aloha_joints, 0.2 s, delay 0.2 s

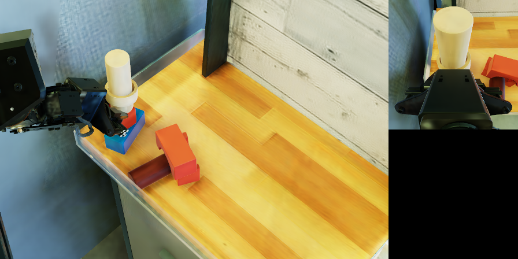R joints 62 30 26 91 -39 -43, 261 278 68, 74 5 -67, 5 -100 -2, 29. Camera 23 -139 670, 39 44 -81, 74 -67 0
[1.086, 0.532, 0.458, 1.596, -0.687, -0.749, 0.51]

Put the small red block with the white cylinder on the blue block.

[1.095, 0.578, 0.441, 1.550, -0.707, -0.705, 0.00]
